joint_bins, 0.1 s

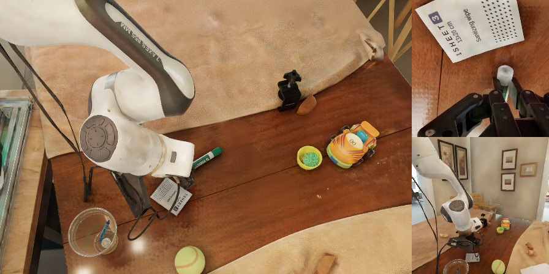R joints 17 23 -13 -136 98 165 -118, 511 0 23, 36 20 -91, -50 87 0, 16. Camera 534 -313 785, 3 46 -89, 100 -6 0

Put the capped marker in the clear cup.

130 122 125 123 103 129 151 0
